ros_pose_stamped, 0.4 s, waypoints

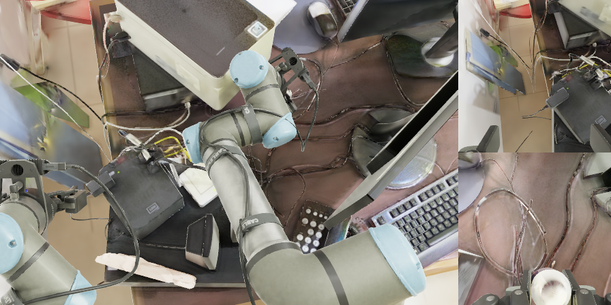R 668 -218 168, 20 -36 -91, -87 -50 1, 34. L 370 261 444, 50 3 -87, 1 -100 -3, 87. Camera 82 -57 1462, 33 -1 -94, -4 -100 0
right_pose: {position: {x: 0.6684, y: -0.2183, z: 0.1679}, orientation: {x: 0.847, y: -0.488, z: 0.179, w: 0.109}}
right_gripper: {position: 0.0338}
left_pose: {position: {x: 0.3703, y: 0.2611, z: 0.4443}, orientation: {x: -0.966, y: 0.000, z: -0.257, w: 0.014}}
left_gripper: {position: 0.0871}

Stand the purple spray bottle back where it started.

right_pose: {position: {x: 0.6980, y: -0.2366, z: 0.0873}, orientation: {x: 0.885, y: -0.417, z: 0.189, w: 0.089}}
right_gripper: {position: 0.0000}
